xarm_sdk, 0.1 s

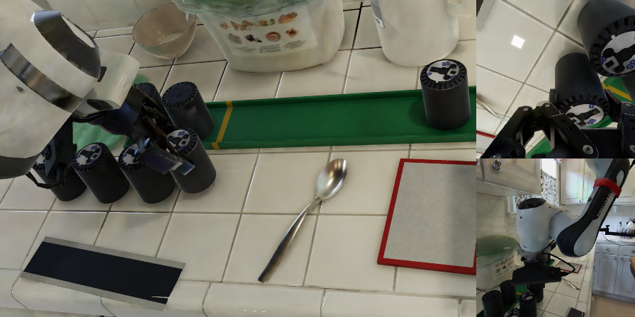R 554 246 77, 19 -29 -94, 86 51 2, 61. Camera 0 -202 708, 60 39 -70, 24 -92 -31
arm.set_servo_cartesian([554.3, 245.7, 77.2, 179.0, 20.3, 120.0])
arm.set_gripper_position(587)

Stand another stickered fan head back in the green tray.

arm.set_servo_cartesian([564.3, 207.4, 119.4, 180.1, 20.0, 120.6])
arm.set_gripper_position(195)
